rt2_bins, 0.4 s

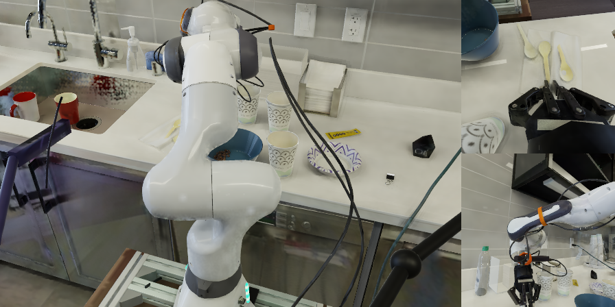R 569 278 24, -55 13 -82, 19 98 3, 17. Camera -589 -246 790, 76 27 -58, 33 -94 -1

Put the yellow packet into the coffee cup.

0 129 112 169 125 125 123 151
